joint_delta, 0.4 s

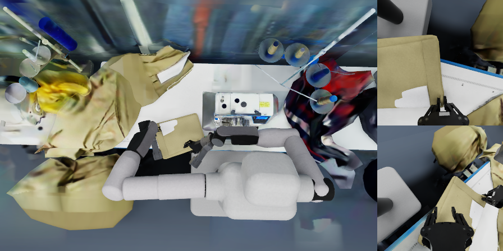R joints 45 1 -91 -91 -15 24 51, 158 257 60, -17 56 -81, 57 73 38, 39. L joints -78 94 116 -104 61 -37 -31, 257 455 26, 13 3 -99, -30 96 -1, 10. Camera 79 250 1416, 15 1 -99, 3 -100 0

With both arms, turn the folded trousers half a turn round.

R578495459521474373550501 L500500500500500500500490
